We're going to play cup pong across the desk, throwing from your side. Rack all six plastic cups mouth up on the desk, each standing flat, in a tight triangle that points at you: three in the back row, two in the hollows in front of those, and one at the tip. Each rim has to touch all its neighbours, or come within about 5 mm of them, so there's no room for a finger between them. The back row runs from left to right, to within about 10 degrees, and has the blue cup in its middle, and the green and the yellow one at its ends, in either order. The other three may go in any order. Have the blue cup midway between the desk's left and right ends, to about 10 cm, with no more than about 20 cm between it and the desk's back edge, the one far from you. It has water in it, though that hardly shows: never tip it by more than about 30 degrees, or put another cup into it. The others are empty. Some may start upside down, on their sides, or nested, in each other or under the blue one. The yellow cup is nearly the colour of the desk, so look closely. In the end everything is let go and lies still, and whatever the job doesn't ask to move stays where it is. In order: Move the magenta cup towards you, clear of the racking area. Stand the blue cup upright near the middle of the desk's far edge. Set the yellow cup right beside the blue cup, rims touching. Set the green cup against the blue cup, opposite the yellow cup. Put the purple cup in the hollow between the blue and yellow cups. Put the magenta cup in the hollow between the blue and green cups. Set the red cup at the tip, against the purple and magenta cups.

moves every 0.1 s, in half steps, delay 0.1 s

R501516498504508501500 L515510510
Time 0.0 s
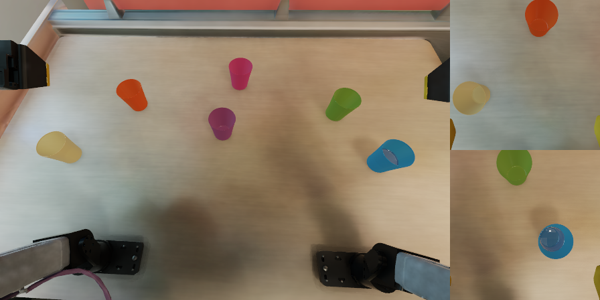C566 R591564302502590543600500496093 L412562310500588547600501498093

R505532495508516500500 L531520521502502499500
R507558490518532497500 L560540537504504499500
R514564490531546493500 L575552554506502500500
R517574493543558490500 L592558570512502499500
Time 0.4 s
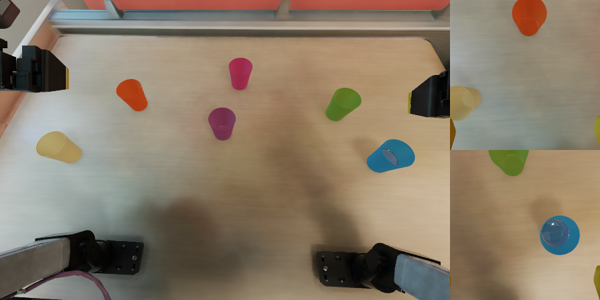C566 R591577297506591541599500486093 L421568313504589545600500492093

R523580502552566486500 L598558585516498500500
R530584510555574483500 L603564596516496500500
R535584515557578480500 L605570602516496500500
R540580518558582478500 L607568601518496497500
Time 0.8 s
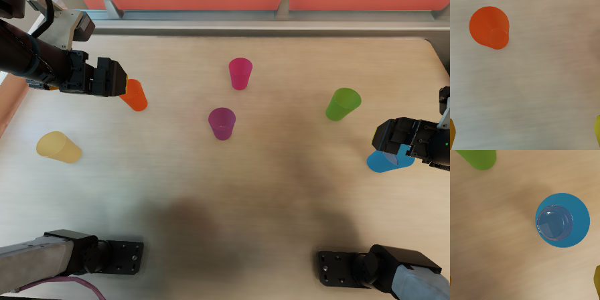C566 R591598292526584548591495460093 L439579324507588546599500486093

R544578515559584473500 L607566601522498496500
R543564513557580474500 L611564600526502495500
R541552512555574474500 L615566601529508494500
R537526515550562478500 L617566600533514493500
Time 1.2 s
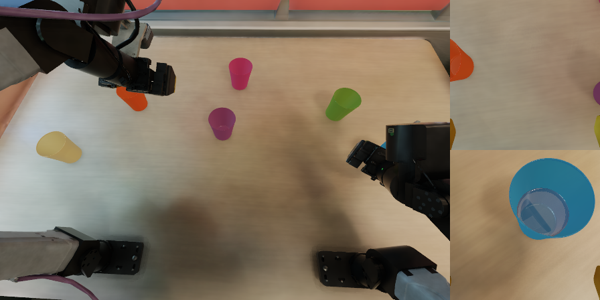C566 R594617291552571547573491433093 L458592336511585551598500480093

R530512512545550481500 L620562602537520492500
R522490513538536487500 L623560601540524489500
R516480512529524492500 L626558602542530488500
R512480507521514494500 L630558601542534486500
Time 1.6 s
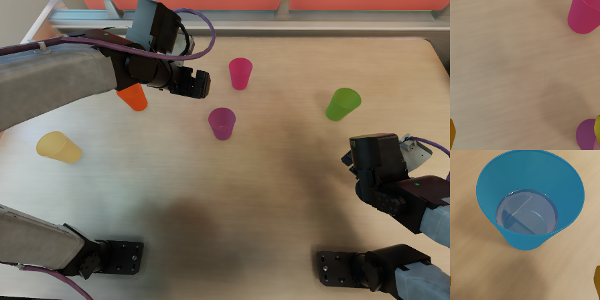C566 R597621292564562545560497420093 L476605348520578560595499469093

R511484503513510494500 L636556599543536484500
R508488500509508495500 L630544588541536482500
R508490498507506496500 L627524583540534480500
R506492498505504496500 L606490574538530479500
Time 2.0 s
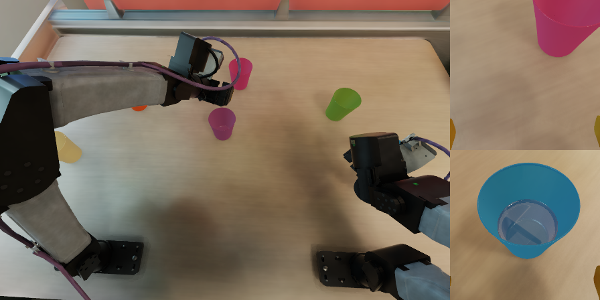C566 R597620292566559546557500418093 L492622359531571563589500455093

R504494499 L589472565534524480500
L560466545527518484500
L543470529520512488500
L531478516514510492500
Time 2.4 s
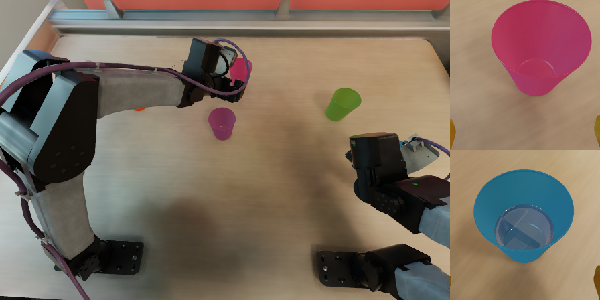C566 R598619292567558546556500417093 L500621365540562567586499449093

L527484513511508495500
L524486512509508495500
L524488512509506495500
L519490509507506496500
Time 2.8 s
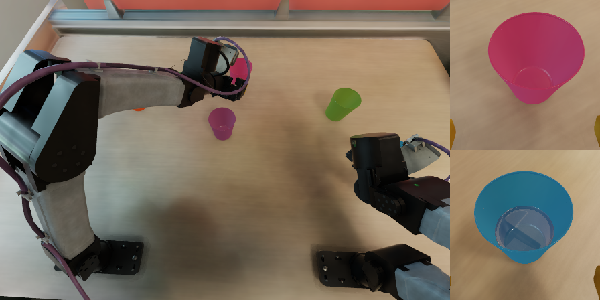C566 R598619292567558546556500417093 L501619366542560568585500448093

L514494506505504496500
L507496504
L501496504
hold
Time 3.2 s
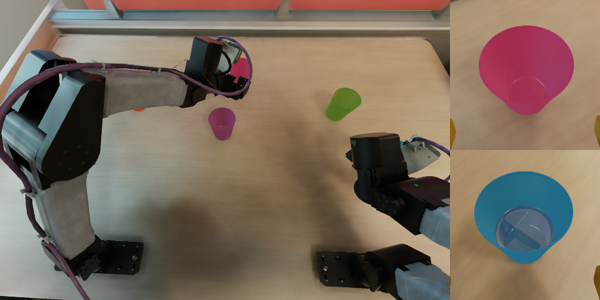C566 R598619292567558546556500417093 L503619367545557569584500446093

hold
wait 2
L509516516
L519528530
L516530529
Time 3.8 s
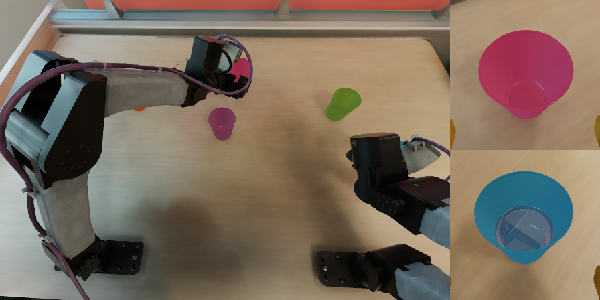C566 R598619292567558546556500417093 L505619370545556569584500446093

L515536523
L514530521
L517524524
L514526519
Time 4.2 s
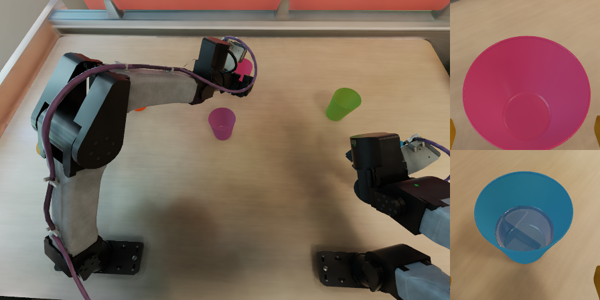C566 R598619292567558546556500417093 L508623374545556570584500446093

L510528512
L506526507495498504500
L505524505495498504500
L505524503495498504500
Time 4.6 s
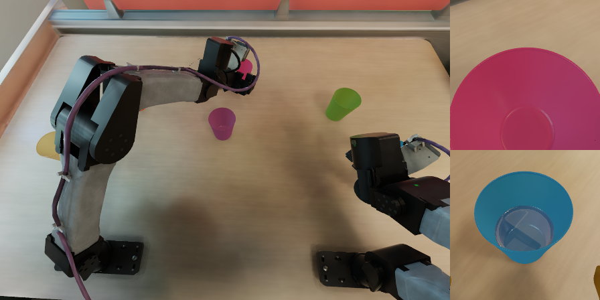C566 R598619292567558546556500417093 L510625377546555570584500446093

L505526503493498504500
L503530503493498506500
L500530500491498507500
L496528495491498507500
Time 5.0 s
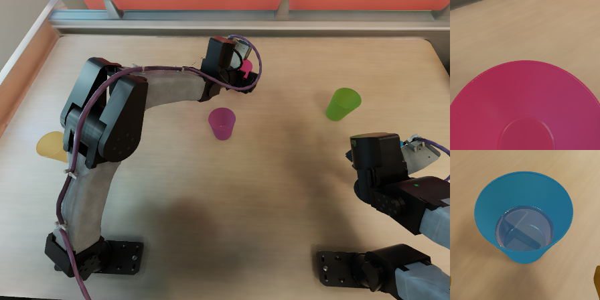C566 R598619292567558546556500417093 L512626380546554571584500446093

L493526490491498507500
L493524490491498507500
L493524490491498507500
L493524490491498507500
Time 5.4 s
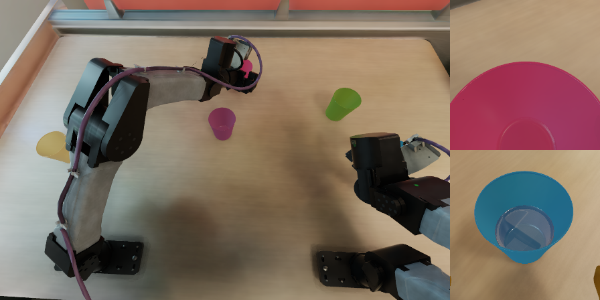C566 R598619292567558546557500418093 L512626379546554570584500446093

L495522491493498504500
L496516493495498504500
L497512497
L496506499
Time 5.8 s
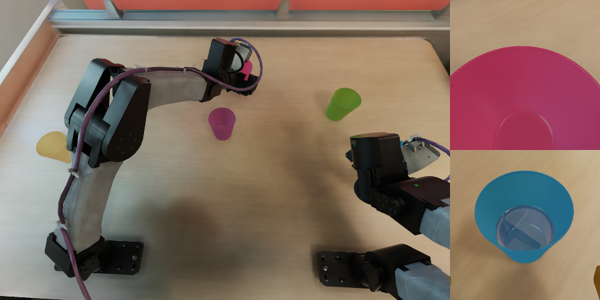C566 R598619292567558546557500418093 L512629378545557568584500445093

L496502501
L496500501
hold
hold
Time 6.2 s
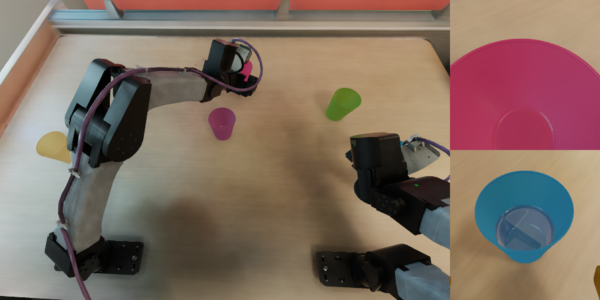C566 R598619292567558546557500418093 L511629378544558568584500446093

hold
hold
L500498500499500498471
L500498500499500498471
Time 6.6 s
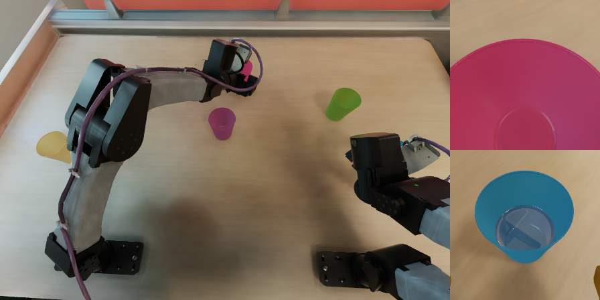C566 R598619292567558546557500418093 L511629378544558569584500446080

L500498500499500498484
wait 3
L500480500500500500506
L500460500
L502422493
L505384488
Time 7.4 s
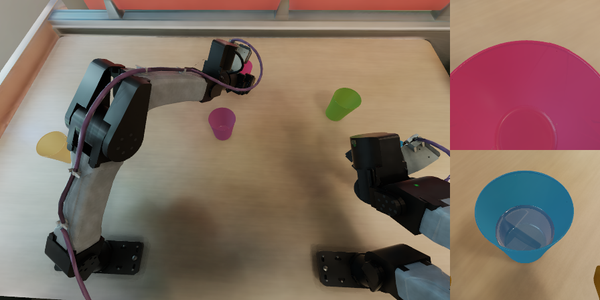C566 R598619292567558546557500418093 L511629378544558568584500446068

L526368451502504499500
L550352420505506496500
L573368390510510493500
L580406370509510495500
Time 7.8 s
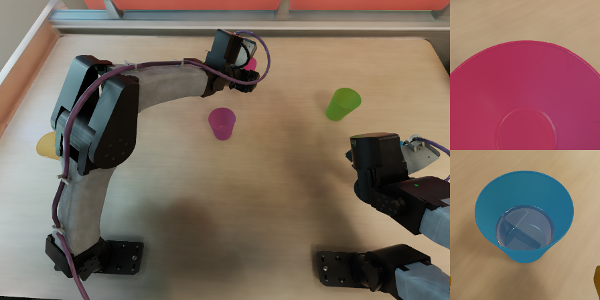C566 R598619292567558546557500418093 L517617368546560566582499443068

L573456368506508498500
L566480378506504498500
L560486388507500494500
L562474395512498490500
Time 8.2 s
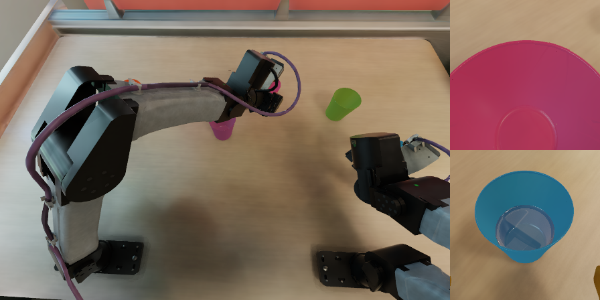C566 R598619292567558546557500418093 L530622344548565559577500437068

L559458413515498486500
L556450426516498483500
L541442453516496483500
L529440471514494484500
